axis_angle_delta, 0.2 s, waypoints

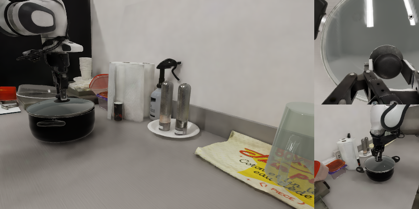R 529 161 150, 3 1 -100, 11 99 2, 44. Camera 264 -620 329, 68 68 -25, 72 -70 5

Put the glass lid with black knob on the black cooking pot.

position: -0.1 -0.1 -0.8; rotation: -0.14 0.99 0.05 0.6; gripper: 0.5
